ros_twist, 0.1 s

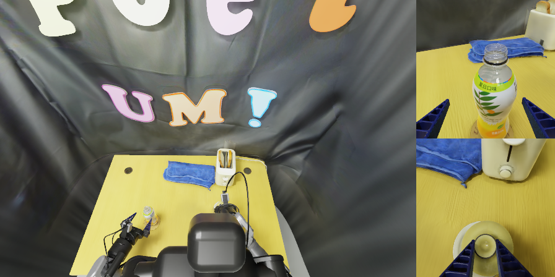R 405 -119 114, 70 9 -71, 12 -99 0, 28. L 324 335 153, 91 -34 -22, -35 -94 0, 96. Camera -70 17 1284, 65 -4 -76, -2 -100 3

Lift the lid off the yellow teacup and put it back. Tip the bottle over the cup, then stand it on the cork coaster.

right_twist: {linear: {x: -0.005, y: 0.015, z: -0.015}, angular: {x: 0.00, y: 0.00, z: 0.00}}
right_gripper: {position: 0.018}
left_twist: {linear: {x: 0.000, y: 0.000, z: 0.000}, angular: {x: 0.00, y: 0.00, z: 0.00}}
left_gripper: {position: 0.096}
